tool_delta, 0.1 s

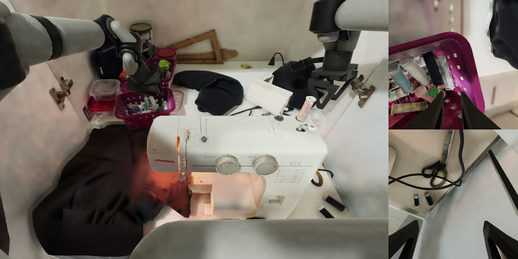R 369 333 430, 14 96 -25, 81 4 58, 70. L -124 374 531, 34 89 30, 94 -33 -8, 19. Base. Camera 558, -1 72 69, 100 1 0

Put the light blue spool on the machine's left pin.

R500500500500500500501 L496477495508499495499
